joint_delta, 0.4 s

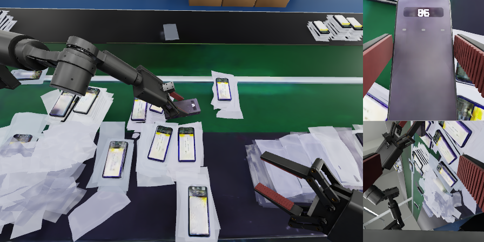R joints -37 48 122 -32 75 118 19, 645 -300 326, 0 88 -47, -33 -45 -83, 80. L joints 3 78 -21 -51 -61 57 -35, 731 5 165, 52 -32 -79, -54 -84 -1, 64. Camera 473 -224 667, 36 33 -87, 70 -72 2

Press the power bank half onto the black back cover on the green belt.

R500500500500500500500501 L527564508681446403615459
